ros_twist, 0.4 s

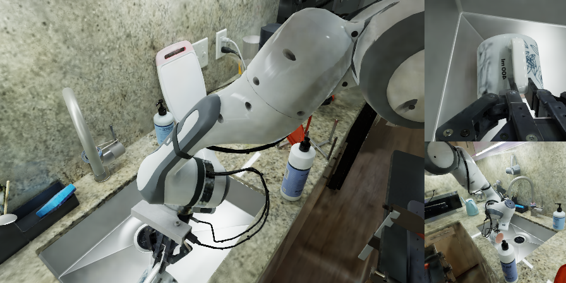R 632 202 123, 2 57 -82, 100 -1 2, 16. Camera 369 401 795, 37 -66 -65, -87 -49 0

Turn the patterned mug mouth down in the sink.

twist: {linear: {x: -0.001, y: -0.003, z: -0.002}, angular: {x: -0.71, y: -0.01, z: 0.00}}
gripper: {position: 0.000}
